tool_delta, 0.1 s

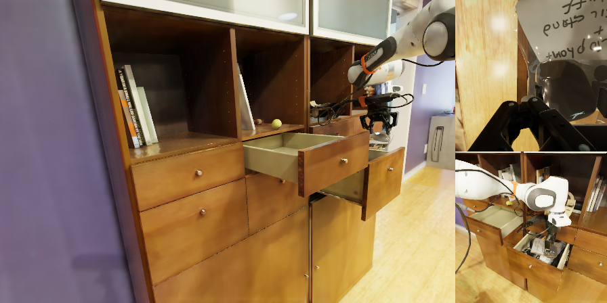R 648 198 953, 10 99 -7, -63 12 77, 57. Camera 474, -2 22 98, 100 8 0

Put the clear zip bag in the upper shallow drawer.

R509496487500501499460
